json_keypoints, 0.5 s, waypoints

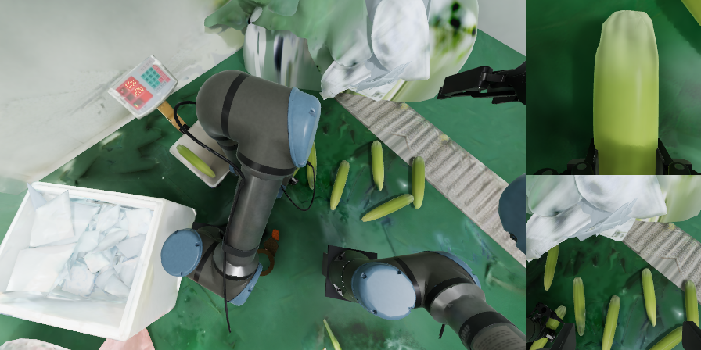R 377 -300 672, 48 2 -88, 1 -100 -2, 88. L 359 14 40, -1 0 -100, -52 -85 0, 45. Camera 77 4 1003, 28 12 -95, 16 -98 -8
{"right": {"points": [319.3, -302.4, 777.2, 376.3, -245.9, 673.0, 377.6, -353.4, 670.9]}, "left": {"points": [359.3, 13.7, 159.8, 341.5, -14.1, 39.9, 375.6, 41.5, 39.7]}}

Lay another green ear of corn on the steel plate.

{"right": {"points": [319.3, -302.4, 777.2, 376.3, -245.8, 673.0, 377.6, -353.4, 670.9]}, "left": {"points": [360.2, 13.5, 243.0, 348.5, -4.6, 123.1, 370.7, 31.5, 123.0]}}
